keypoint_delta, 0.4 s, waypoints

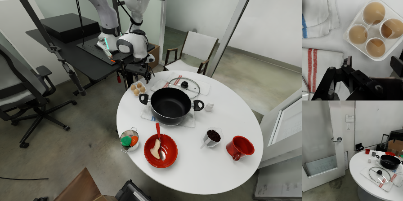R -61 564 683, 0 100 -1, -91 0 41, 75. Camera 631, 1 75 66, 100 -1 0

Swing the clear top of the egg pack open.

R509468486496501503505500503
